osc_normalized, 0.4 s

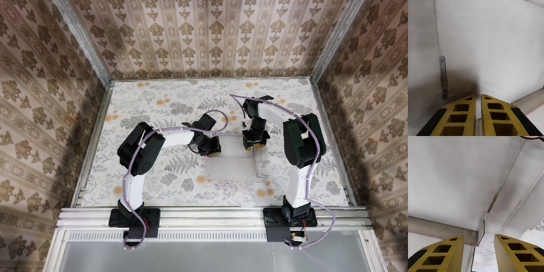R 289 -189 51, -24 2 -97, 21 -97 -7, 29. L 290 -31 14, 3 -51 -86, 4 -86 51, 0. Camera -169 0 946, 50 3 -86, 0 -100 -3

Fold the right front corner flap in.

[0.111, -0.021, 0.017, 0.063, -0.086, 0.434, 0.34, 0.000, 0.000, 0.000, 0.000, 0.000, 0.000, 1.00]
